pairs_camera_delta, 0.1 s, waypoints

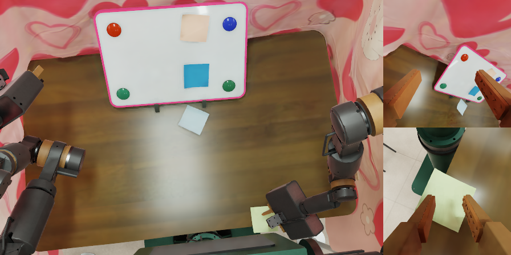R 222 261 1049, -44 39 81, -49 -86 15, 26. L -351 -109 791, 11 -63 77, 82 -38 -43, 53. Camera 1132, 0 -17 -98

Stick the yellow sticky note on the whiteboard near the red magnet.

R: position x=-1 y=-2 z=+4 rotation rx=+0.3 ry=+0.1 rz=+0.1 grip=-1 | L: position x=+0 y=+0 z=+0 rotation rx=+0.1 ry=+0.0 rz=+0.0 grip=-1
